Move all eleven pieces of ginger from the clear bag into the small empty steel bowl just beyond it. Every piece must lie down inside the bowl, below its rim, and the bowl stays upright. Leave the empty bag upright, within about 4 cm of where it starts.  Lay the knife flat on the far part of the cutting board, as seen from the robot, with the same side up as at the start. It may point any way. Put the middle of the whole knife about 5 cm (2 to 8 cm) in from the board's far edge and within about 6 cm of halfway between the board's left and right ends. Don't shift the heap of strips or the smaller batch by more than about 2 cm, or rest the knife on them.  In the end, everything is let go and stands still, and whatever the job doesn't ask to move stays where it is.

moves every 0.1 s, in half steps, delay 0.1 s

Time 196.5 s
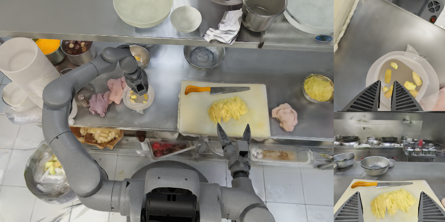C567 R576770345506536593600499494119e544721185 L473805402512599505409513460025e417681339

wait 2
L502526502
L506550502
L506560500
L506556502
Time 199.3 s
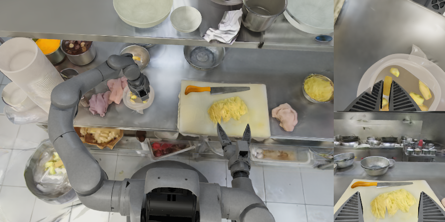C567 R576770345506536593600499494119e544721185 L474815402513599507409514460015e419686339

L480368529548502499500
L470412568549508507500
L461458609545514515500e479508485
L462488625541516519500e504526508
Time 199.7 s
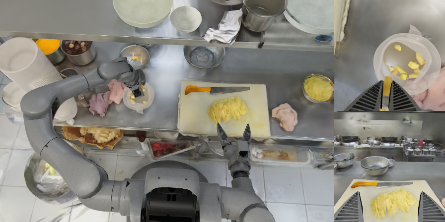C567 R576770345506536593600499494119e544721185 L470797409511594532407522469015e404677330

L459510617535516520500
L471532608527514516500
L480548603519512513500
L493572583508506507500
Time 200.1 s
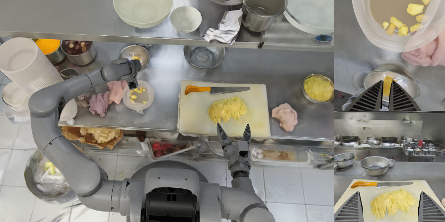C567 R576770345506536593600499494119e544721185 L462797438504582557402515487015e409683334

L502588566e572560538
L507580546e566556530
L508570532
L507540518
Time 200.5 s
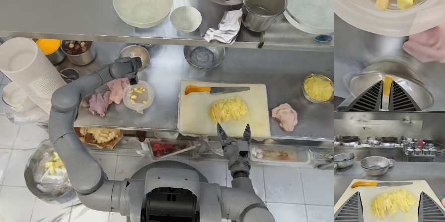C567 R576770345506536593600499494119e544721185 L461811451503580559402513488015e420692340

L504520506
L502508502498502500514
L500504500498500500512
L502500500498500500507
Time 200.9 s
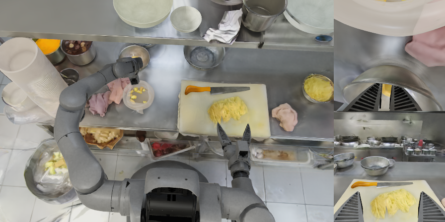C567 R576770345506536593600499494119e544721185 L462815453504581559401513489022e425695342

hold
hold
hold
hold
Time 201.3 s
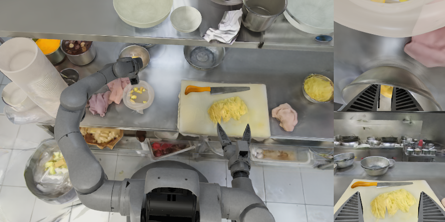C567 R576770345506536593600499494119e544721185 L462815452503581558401512489026e425695342

hold
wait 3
L498458468
L496416438
L499406416492488497500
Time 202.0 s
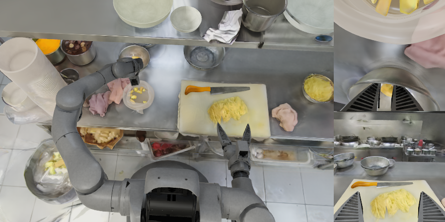C567 R576770345506536593600499494119e544721185 L462811448504582557401512489026e421692341

L504420404482476493500
L518454399469466490500
L522478400463460490500
L528492402461460490500e517498509
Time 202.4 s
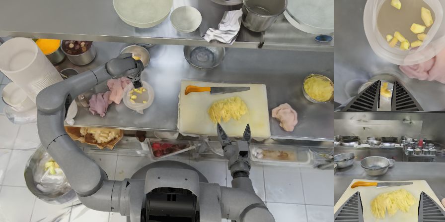C567 R576770345506536593600499494119e544721185 L464798427498591542406513468026e412683336

L532494400461460488500e519498511
L530506396459458490500
L528506400459458490500
L525534416469466492500
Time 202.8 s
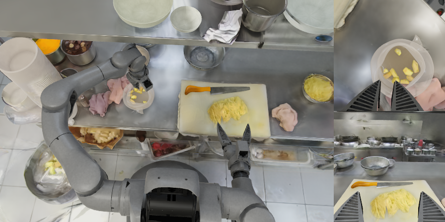C567 R576770345506536593600499494119e544721185 L471797406498599513421507439026e415683338

L516564429478476495500
L507548455486488499500e516506507
L501520484494496500500e512492505
L501492510
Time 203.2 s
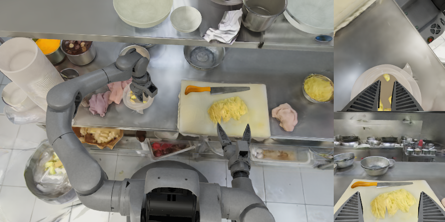C567 R576770345506536593600499494119e544721185 L474806394500600499431499428026e418686339

L500496504
hold
hold
L500528502
L500554502
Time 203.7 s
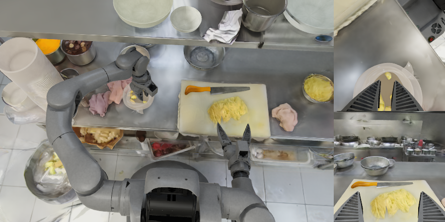C567 R576770345506536593600499494119e544721185 L474806395500600500431500428026e419685340

L498564498
L498558496e523510509
L498546496e523500509
L502526504
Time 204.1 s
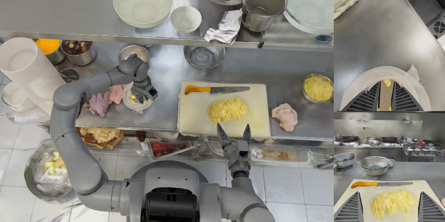C567 R576770345506536593600499494119e544721185 L473817394500600499431499427026e422689341

L502516504
L500514498
L500510496e510488503
L498506496e512482503
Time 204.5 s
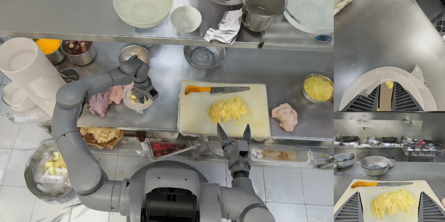C567 R576770345506536593600499494119e544721185 L474820395500600500431500427026e424689342

L500496502502500500495
L500498502502500500495
L500500498500500500494
L496502498500500502494
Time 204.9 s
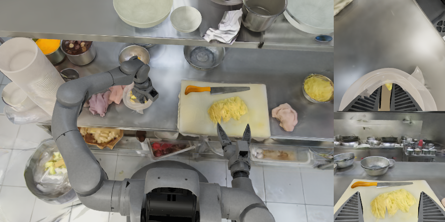C567 R576770345506536593600499494119e544721185 L474820395501600500431500427020e425687342

L496502500500500500494
L498502500500500500494
L498500500500500500495
L498500500500500500495
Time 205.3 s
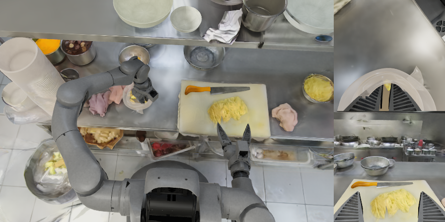C567 R576770345506536593600499494119e544721185 L474820395500600500431500428015e425687342

L500500500500500500507
hold
hold
hold
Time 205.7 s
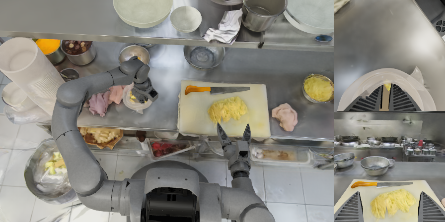C567 R576770345506536593600499494119e544721185 L474820395500600500431500428015e424686342

L500460500510500499500
L500420502518500499500
L497384516524500499500
L492374527524502499500
L478414569530508502500
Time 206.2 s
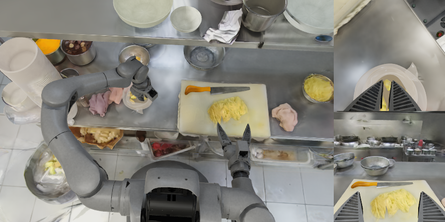C567 R576770345506536593600499494119e544721185 L474805395501599511431509429015e417679338

L465456610536514504500
L461486621536518504500
L460494623536516504500
L459498621534516506500
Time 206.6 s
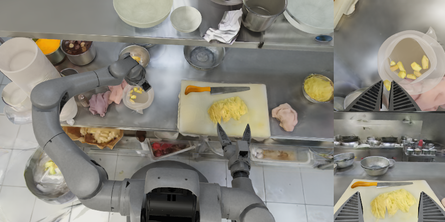C567 R576770345506536593600499494119e544721185 L467797417501593536423524440015e412675335

L459502617534516506500
L465516610530516504500
L470530604524514505500
L483558585512508503500
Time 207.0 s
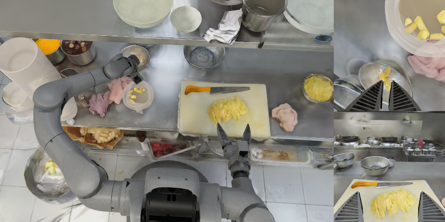C567 R576770345506536593600499494119e544721185 L459797441503582557417534456015e413680336

L498580566e564570532
L509576546e560564526
L508570526
L509540513
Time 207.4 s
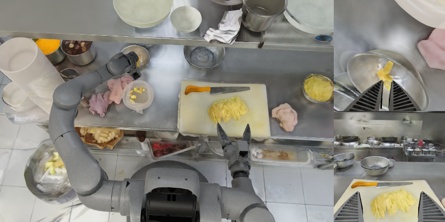C567 R576770345506536593600499494119e544721185 L458808454504580560416535459015e422689341

L508518505
L506506502498500500514
L504502500498500500512
L506502498498500498507
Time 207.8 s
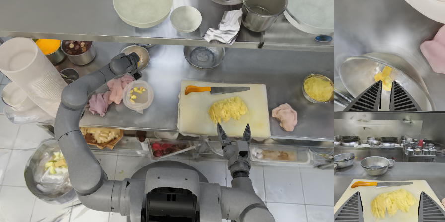C567 R576770345506536593600499494119e544721185 L458813457503581559415533459023e427693343

L504502498
L504500498
hold
hold
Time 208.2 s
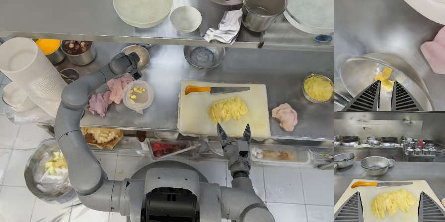C567 R576770345506536593600499494119e544721185 L458813456504581559415534459026e427693343

hold
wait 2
L498458466
L496414434500496500500
L491406424494474496500
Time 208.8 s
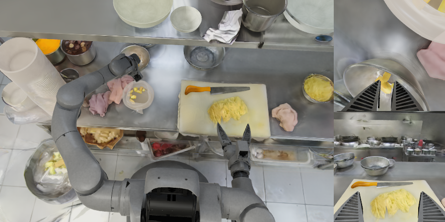C567 R576770345506536593600499494119e544721185 L460810450504582557415533458026e423690341

L493426422488456493500
L505460424483448489500
L506482432481444489500e510504505
L508494433479444489500e525510512
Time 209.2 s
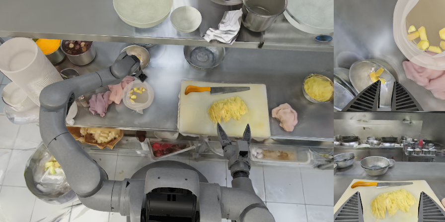C567 R576770345506536593600499494119e544721185 L459797435492588548435532431026e415682338

L507508425477444489500
L510504429479444489500
L508500433479444489500
L506504432479442489500e543488515
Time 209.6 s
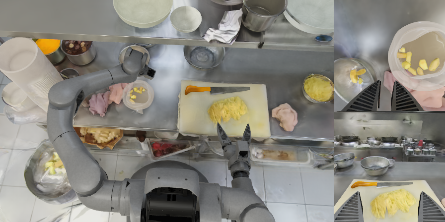C567 R576770345506536593600499494119e544721185 L460797420485595528470523407026e421683341

L508506431479442489500e543486513
L506524441484450493500
L506552441486458493500
L501546458490476497500
